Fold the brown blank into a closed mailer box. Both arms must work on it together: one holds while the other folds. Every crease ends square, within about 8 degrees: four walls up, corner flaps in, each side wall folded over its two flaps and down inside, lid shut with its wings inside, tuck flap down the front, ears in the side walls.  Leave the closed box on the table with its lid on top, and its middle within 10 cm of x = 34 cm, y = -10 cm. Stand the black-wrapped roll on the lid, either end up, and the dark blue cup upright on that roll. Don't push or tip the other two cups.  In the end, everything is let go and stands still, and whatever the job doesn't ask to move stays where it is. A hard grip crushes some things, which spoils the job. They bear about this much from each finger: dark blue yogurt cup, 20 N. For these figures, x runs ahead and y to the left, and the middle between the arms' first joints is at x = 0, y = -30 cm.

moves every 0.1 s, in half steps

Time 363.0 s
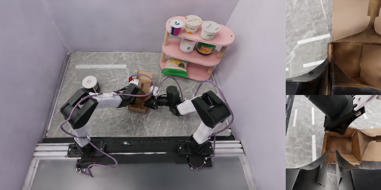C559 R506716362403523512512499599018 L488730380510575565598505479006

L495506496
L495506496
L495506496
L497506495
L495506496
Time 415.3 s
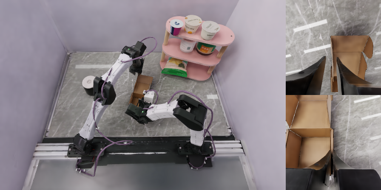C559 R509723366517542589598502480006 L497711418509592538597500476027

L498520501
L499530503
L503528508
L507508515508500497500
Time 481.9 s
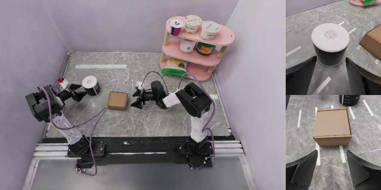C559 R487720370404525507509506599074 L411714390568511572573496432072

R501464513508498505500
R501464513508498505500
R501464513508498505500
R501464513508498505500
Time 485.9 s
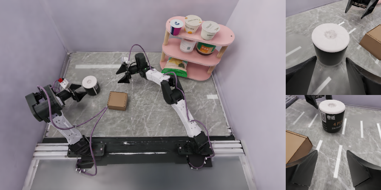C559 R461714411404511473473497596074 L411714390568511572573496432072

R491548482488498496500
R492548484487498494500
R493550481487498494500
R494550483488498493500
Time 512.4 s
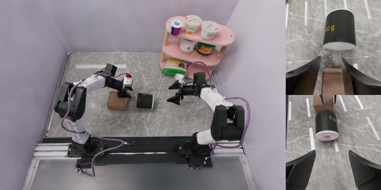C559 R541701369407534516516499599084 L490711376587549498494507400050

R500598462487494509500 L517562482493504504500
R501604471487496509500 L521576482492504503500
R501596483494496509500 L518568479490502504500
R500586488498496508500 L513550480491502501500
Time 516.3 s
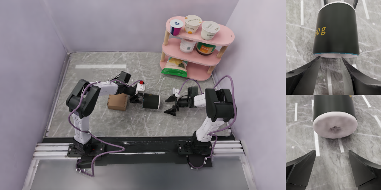C559 R540729364406531512514506599084 L508723372586551495491504400050

R483508511503496508500 L510500496
R475514513506494513500 L515500498
R470518512504492517500 L518500498
R462516508503490519500 L512502500
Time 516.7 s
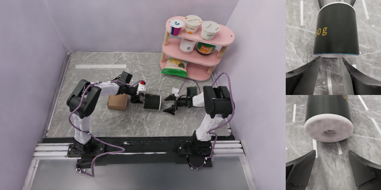C559 R539731367405527512513502599084 L510722371586551494491504401050

R461512506503490519500 L507502500
R462508500502492515495
R466506495500494512495
R467504493500496507495
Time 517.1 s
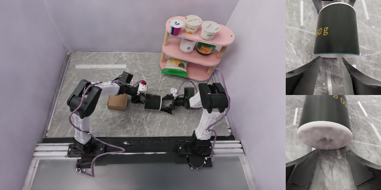C559 R535732369403522511511500599080 L510722371586551495491504400050

R469504492497496507500
R470506491496496505500
R470506493
R470504493
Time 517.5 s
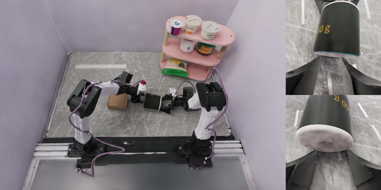C559 R533733369403520511511502599079 L509723373585552497493505400050

R470504493 L505500492
R474502493 L506498491
R477502493 L510498489
R478496495 L496490486498504497507
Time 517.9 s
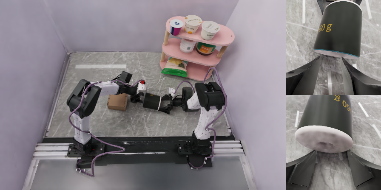C559 R532733369403520511512503599079 L509723374585552498494505400050

R478490495503494501500 L483482485498506497507
R477486493503494501500 L475470483497504495511
R477480498 L467460478495504496506
R481478500 L466448477494504494509
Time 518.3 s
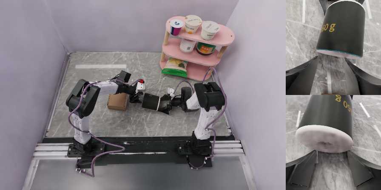C559 R530732368402520509510503599079 L507722374585552498495504400062

R484478501 L468442473493504493506
R487484501 L470446476493502493500
R488490500 L476460477494502494500
R488492500 L477466479494502494505
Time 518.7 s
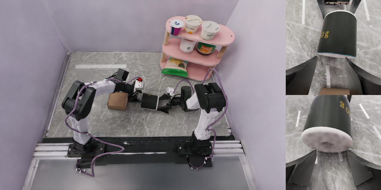C559 R529730369402519509509502600079 L505717373586550497495503400067

R490490499 L478468481494500494505
R488490500 L475466480494500494500
R488490500 L474464481495500496500
R488492500 L473466480492500495500
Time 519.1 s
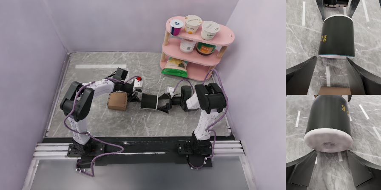C559 R529729369402519509509502600079 L504714372587549497494503400071

R490494499 L474472481493498497500
R491496501 L476480485493498497500
R493496500 L477484486494498499500
R493498500 L479488485493498500500
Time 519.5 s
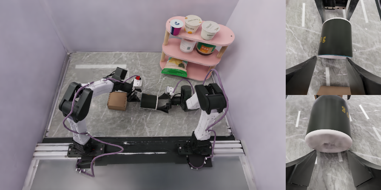C559 R528728369402519509509502600079 L504712372588548496494503400071

R493498500 L477490486494498502500
R493500500 L477490486
R496500500 L481490489
L486496490
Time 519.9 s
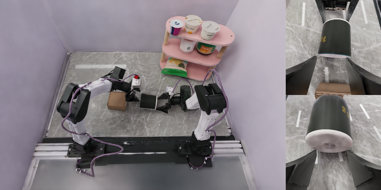C559 R527728368402519508509502600079 L502710371588548497495502400071

L494504490
L497510492
L498508497
hold
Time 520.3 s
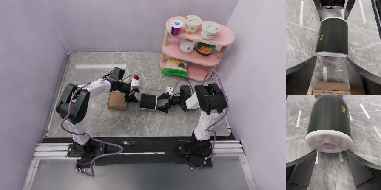C559 R527728368402519508509503600079 L501710370587548495495499400071

hold
hold
hold
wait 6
R506502498501500502482 L486502504501500494495
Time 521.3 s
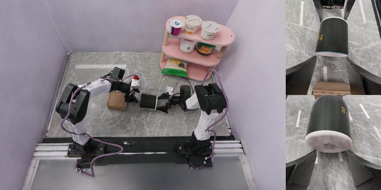C559 R527728369402520508509502600076 L501710370588548495495500400071

R514506496501500502482 L470504505501502490495
R513514491500502504470 L455506507500502486490
R510522486502500506482 L450502508501504483493
R501524483500500507484 L454502503500506478493
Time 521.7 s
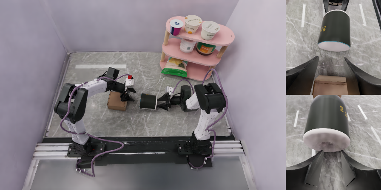C559 R528729369402519510510500599045 L494711372590543497496500400060

R493522478495498508495 L458506498498510478500
R494510483497498507500 L460514493495510477500
R497502488 L459520491495512477500
R496502483 L457526489492512477495
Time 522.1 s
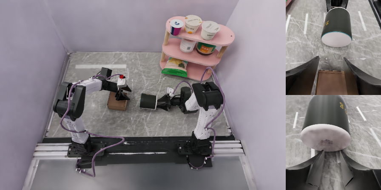C559 R528730370402517511511499599041 L487712374594534496494503400058

R497506481494498502500 L458526486490512478495
R484510479492496503500 L473516487491510482500
R473512480491496501500 L489500490494508487500
R463512486492498503500 L503488493499506491500
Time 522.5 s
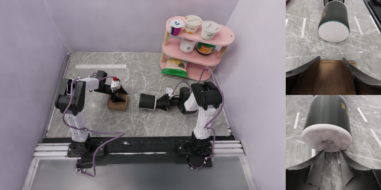C559 R525730368402516509509500600041 L481716372596527492492500400054

R460508493 L506486498498504494500
R462506500 L507490500497502495500
R462502508 L506490501497502495500
R463502512 L510492501
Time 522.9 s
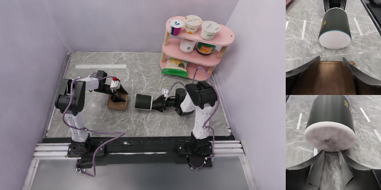C559 R519731367401515507508502600041 L481715372596525492491501400054

R460502516 L513494499
R463502516 L517500496
R463500516 L521502496
R470500517 L518504495
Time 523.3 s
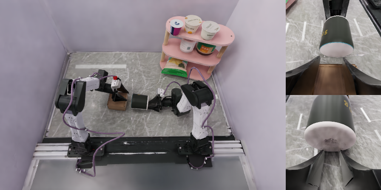C559 R513731368401515507508502600041 L483714373597524491491501400054

R473502517 L512506492
R485504514 L511504491
R493504512 L511504488
R499504510 L517496486
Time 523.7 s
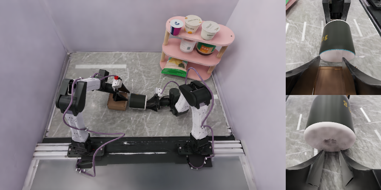C559 R511731368402515508508503600041 L484714373597524491491501400054

R501504509 L520488487
R503506508 L523480488
R504506510 L524472489
R505506508 L523472492
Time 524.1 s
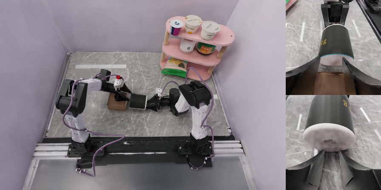C559 R511732368402516508508503600041 L487712372597523490490499401054

R504506507 L525474491
R505504508 L526478493
R505506508 L528480492
R507504507 L528482492502496506500
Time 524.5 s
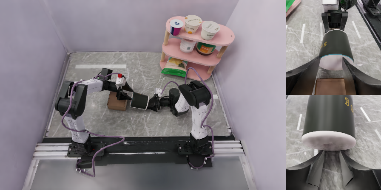C559 R511732368402516508508503600041 L491708372597522489489500401054

R507504507 L525486491502496506500
R506504506 L521490492500496507500
R506504506 L519494493500496507500
R506504506 L517496494500494507500
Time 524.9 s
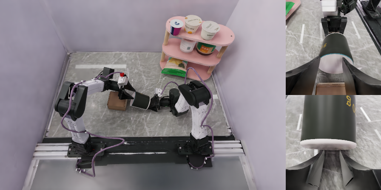C559 R511732368402516508509503600041 L494705372597522489489499401054

R506504506 L520496494502494506500
R506502506 L517496494502494506500
R505502504 L513500494502494506500
R503500505 L507504496502494506500
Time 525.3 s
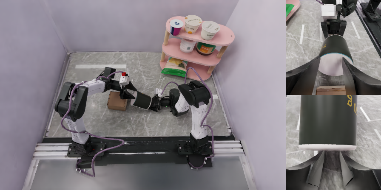C559 R511733368402516508509503600041 L496704371597522489488499401054

R502500503 L502506496502494506500
L502506496502494506500
L502506496502494506500
L501506497502494506500
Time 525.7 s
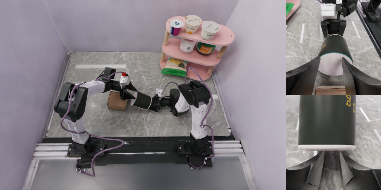C559 R511733369402515509509503600041 L496704371597523490490499401054

L502504499502496503500
L501504502
L499504503
L499504503
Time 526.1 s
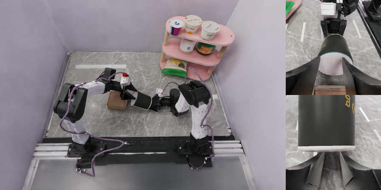C559 R512733369402515509509502600041 L496704371597524491491499400054

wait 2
R502502499 L504500500
L509498499
L515496498500500500492
L518494498498500501492
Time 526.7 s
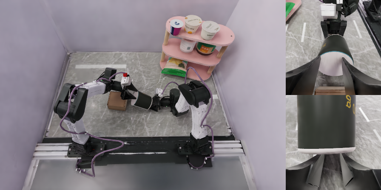C559 R512733369402515509510502599041 L498704371597524491491500400049

R515498493499498498507 L518492498498500501492
R527492487502498499507 L519492500
R546476483501498497517 L519490500
R557456478498496497512 L519488500
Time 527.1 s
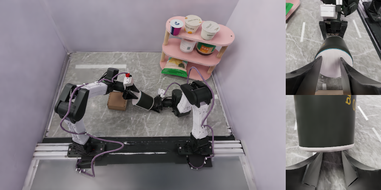C559 R517733369402517512512502599054 L500704370596525491491499400044

R560434478500494496520 L512488504
R560428476497492495513 L506490506
R542460469490490495509 L502490506
R520464461482490495505 L502490506
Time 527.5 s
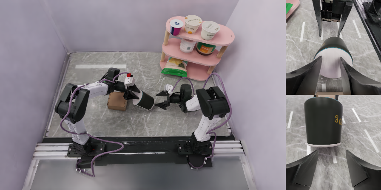C559 R526720370403518515514494599070 L501704369596525491491499400044

R500460462478490495500 L500490504
R492460469481490496500 L500492504
R481442481489492498500 L500492504
R471448485489492498500 L500492504
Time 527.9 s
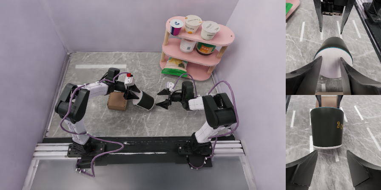C559 R526713368403520513512497599074 L501704370596525491491498400044

R474468481487492499500 L500492504
R466472488487496499500 L500492504
R466478495488498500500 L500492504
R462478496488500500500 L500492504
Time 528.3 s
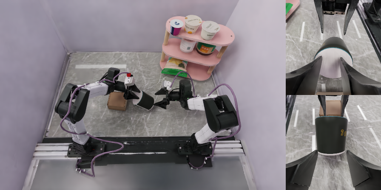C559 R521710367403521510510499600074 L501703370596525491491499400044

R471478499491500501500 L500492504
R474478505 L499494503
R475476506
R473474506
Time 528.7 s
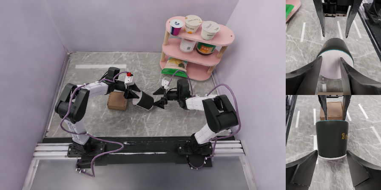C559 R518709367403522510510502599074 L502703370596525491491499400044

R472474504
R473474506
R474476505
R477478505
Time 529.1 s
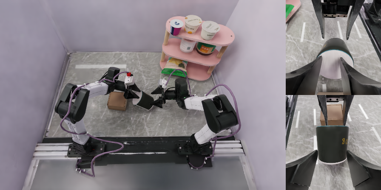C559 R516708367403522510510502599074 L502703370596525491491499400044

R483480504
R488484503
R489484502
R489484502
